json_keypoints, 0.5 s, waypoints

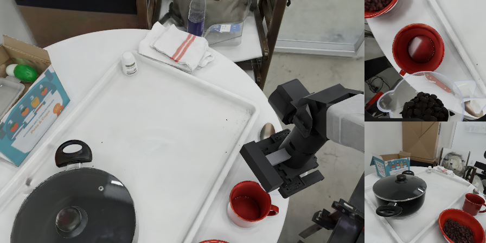R 216 -163 111, 8 15 -99, 85 -52 0, 69. Camera 268 206 776, 27 -45 -85, -85 -52 0
{"arm": {"points": [205.8, -180.8, 228.9, 177.7, -139.9, 110.8, 254.1, -186.4, 110.4]}}

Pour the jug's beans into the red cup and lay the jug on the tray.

{"arm": {"points": [197.2, -170.3, 234.8, 175.7, -141.6, 115.9, 231.4, -173.9, 115.5]}}
